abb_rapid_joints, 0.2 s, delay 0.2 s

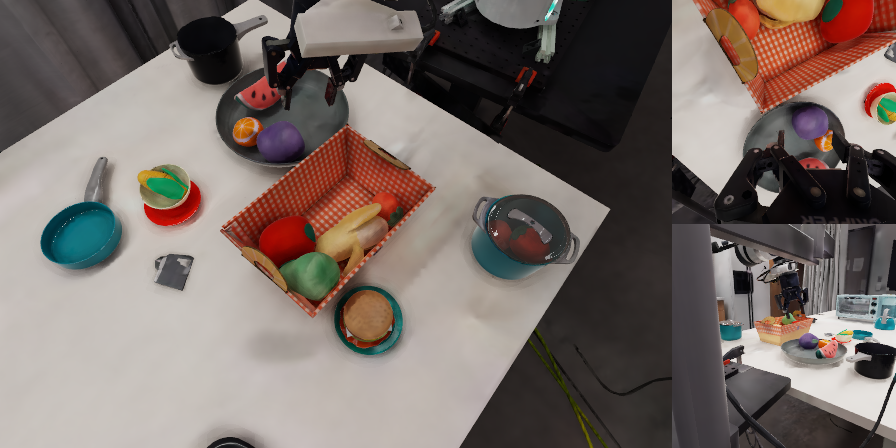R joints 0 11 -16 -144 -7 166 118, 498 -147 148, 17 -13 -98, 79 -57 21, 65. Camera 811 119 550, -37 -26 -89, -56 83 0
MoveAbsJ [0.1,11.4,-15.6,-143.7,-7.5,166.4,117.9], vmax, fine, tool0;
g_MoveTo 65.3;

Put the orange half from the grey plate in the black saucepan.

MoveAbsJ [-7.8,21.1,-13.8,-137.3,-1.6,171.8,111.4], vmax, fine, tool0;
